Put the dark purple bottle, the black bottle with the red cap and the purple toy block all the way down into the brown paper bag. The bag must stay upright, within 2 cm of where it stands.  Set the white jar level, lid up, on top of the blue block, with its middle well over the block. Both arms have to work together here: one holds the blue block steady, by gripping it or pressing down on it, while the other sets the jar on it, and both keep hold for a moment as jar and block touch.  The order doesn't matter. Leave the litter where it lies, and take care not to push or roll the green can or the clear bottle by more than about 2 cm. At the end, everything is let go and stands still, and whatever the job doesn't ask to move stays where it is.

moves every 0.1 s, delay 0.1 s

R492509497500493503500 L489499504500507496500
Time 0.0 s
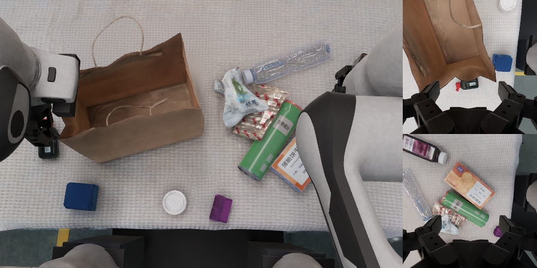C579 R559679289501600499497499400085e553595172 L432682295499600497497497400085e428595178

R483518493500486507500 L478498509500514493500
R465538486498472514500 L457498516498527486500
R451555480497461520500 L442500523496536481500
R441568475493453523492 L435511527490544478500
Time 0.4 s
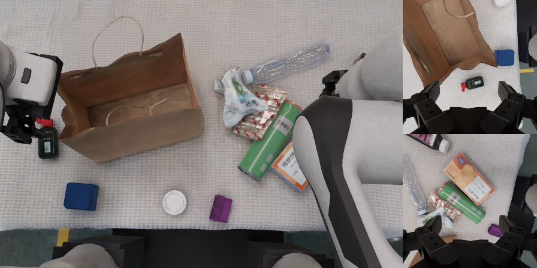C579 R554684288494600497514498401085e556595173 L425680297507600498479500402085e426594181

R436575473490449524492 L434522529485548478500
R435578474486447523490 L445544530480552480500
R436579476482446521500 L456561531476554481500
R440580478479448517494 L474581527474552484494
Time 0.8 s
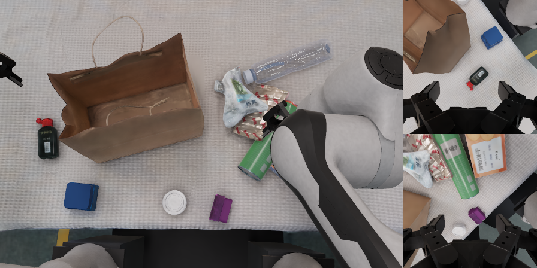C579 R537700280477596484557501418077e566592180 L407683300524596486440503420085e418589196

R444582480478450513500 L486595522473549487494
R454580480481460507500 L494602516474543490491
R463579479485469504500 L499601511475538492500
R476564482490481502500 L500593508481529494500
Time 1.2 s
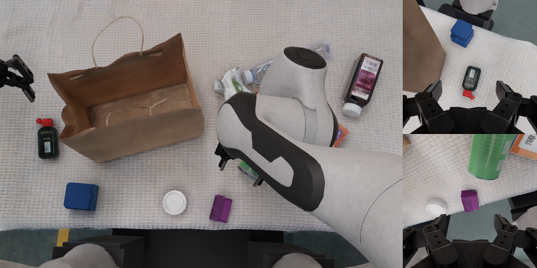C579 R517724269478585452592501460071e557587215 L399711304518584449406499466077e425592242

R485548484494489501500 L500585508486521496500
R493527492497495501500 L500565508492511497500
R496512499 L499548507496505497500
R496503502 L499527506499501497500
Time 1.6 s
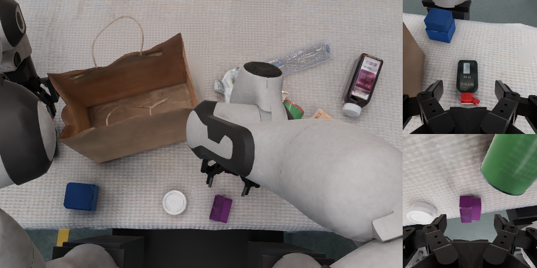C579 R513738263485581443596498472071e544590232 L400735304505575434401497489076e431604266

R496501503 L499512506500499497500
R497502502 L500505505501498497500
R497502501 L502503505501498497500
R498502500 L504504504500498497500
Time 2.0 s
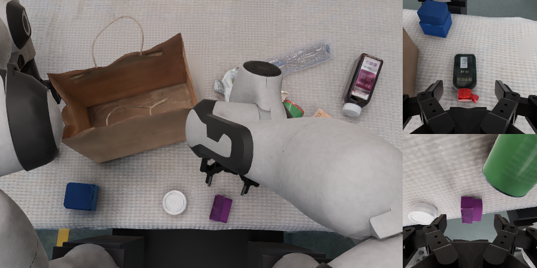C579 R512738264485581444596499473071e544591232 L398739305504574433401497490076e431608270

R499503500 L505504503500498497500
R500503500 L504504502
R500503500 L502503501
R501503500 L500503500
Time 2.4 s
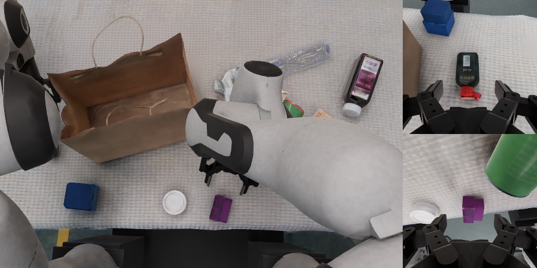C579 R512738264484581444596501473071e544591232 L399739306507575434401499489076e431608270

R501503500 L499502500
R501502500
hold
hold
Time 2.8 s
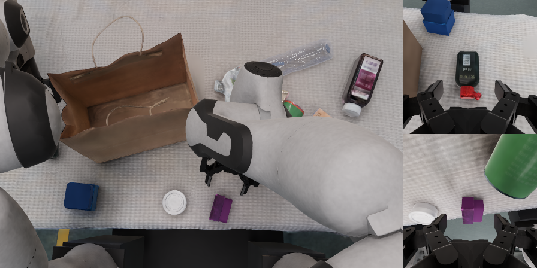C579 R512739264484581444596500473071e544591232 L399740306508575434401500488076e431608270

hold
hold
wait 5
R500507493
R501514486
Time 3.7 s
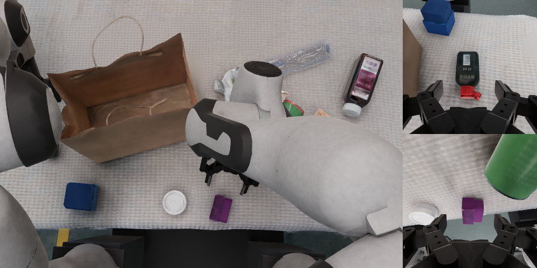C579 R512739264484581444596500473071e543591233 L399740306508574433401500488076e431609271

R500523479
R500530474
R500529475
R500526479
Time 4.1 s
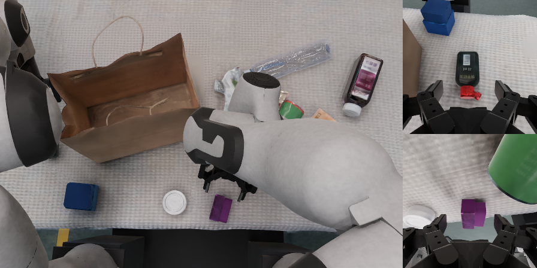C579 R511744260483581444596501472071e541592235 L399740306508574433401500488076e431609271

R501516487
R501508493
R501503496
R500500498
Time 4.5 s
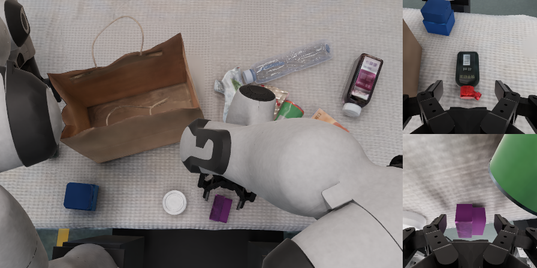C579 R511750256484580443596500473071e538594239 L399740306508574433401500488076e431609271

R500499498
R501499498
R501499497501500500460
R501499497501500500460
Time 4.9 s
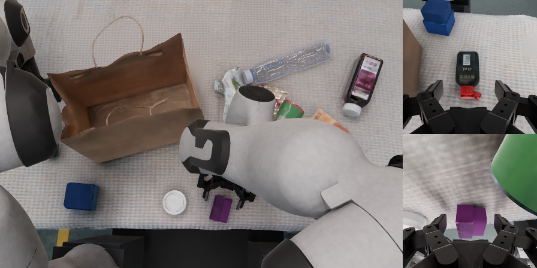C579 R511750256484581443596500473070e537594239 L399740306508574433401500488076e431609271

R501498498500500500460
R501498499500500500460
R501497501500501500460
R501497500500501500460
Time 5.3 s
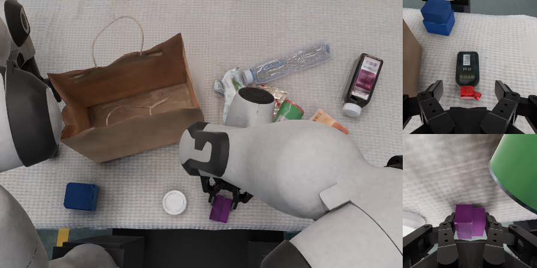C579 R511750256484581443596500473040e537594238 L399740306508574433401500488076e431609271

R500497500500500500460
R500497500
R500497500
R500497500
R500498499
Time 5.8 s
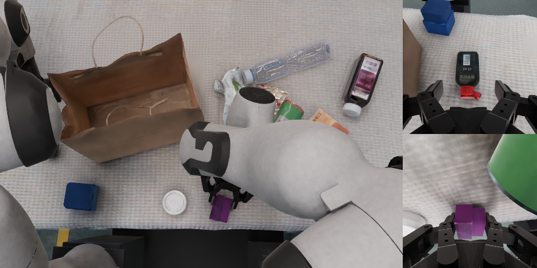C579 R511750256484581444596500473040e537594238 L399740306508574433401500488076e431609271

hold
hold
R502490494
R504481489
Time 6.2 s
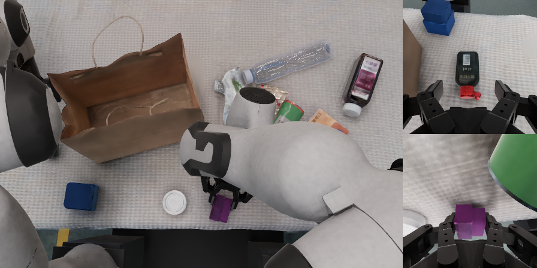C579 R511750256484581444596500473040e538594238 L399740306508574434401500488076e431609271

R507460481500498500490
R509442475502496499490
R507425477505488499490
R505414481509481500490
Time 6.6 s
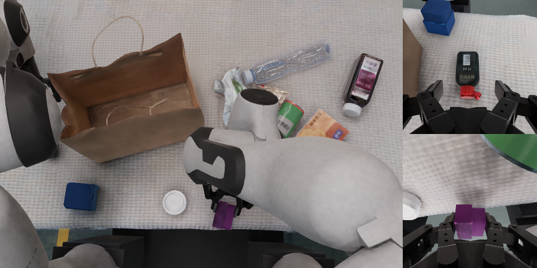C579 R513740251486580442597500478040e545590227 L399740306508574434401500488076e431609271

R500410493513471501490
R497411503516463502490
R495415511517458503490
R493417517516455504490
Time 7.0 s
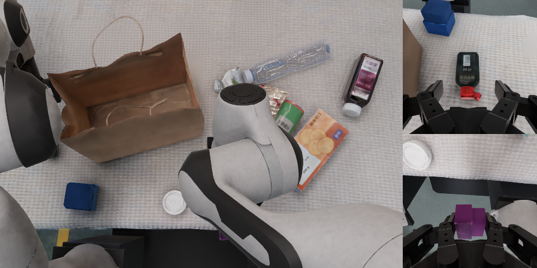C579 R513714247501585448600504509040e563587201 L399740306508574434401500488076e431609271

R490422524514452505490
R488426529512452506490
R483433537511451507490
R478438543509451508490
